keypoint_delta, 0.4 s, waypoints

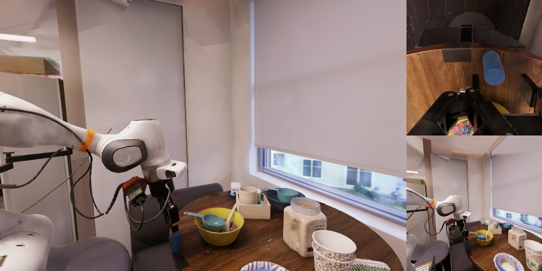R -107 344 603, 17 98 10, -48 0 88, 52. Camera 437, 0 10 100, 100 2 0

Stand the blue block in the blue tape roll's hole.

R512543505503500498498500505
